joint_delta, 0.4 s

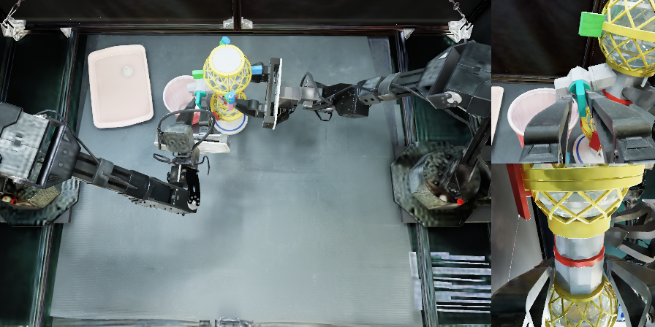R joints -31 18 40 -27 -63 -167, 177 15 170, 11 99 1, -99 11 1, 46. L joints -11 26 23 -95 -94 31, 144 77 160, 100 -9 -2, -9 -98 17, 7. Camera -207 -15 934, 27 -1 -96, 0 -100 1

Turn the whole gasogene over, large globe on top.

R500500500500500500454 L501512483502497821493
